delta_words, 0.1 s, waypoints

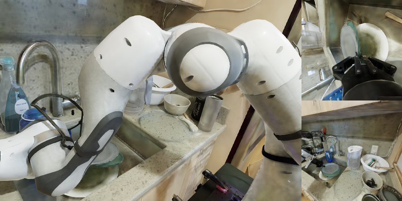R -186 543 545, 29 64 71, -15 77 -63, 9. Camera 661, 7 41 91, 99 -17 0

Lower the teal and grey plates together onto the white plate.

R left 7 down 34 near 19 tipnear 5 cw 1 tipleft 3 close 9
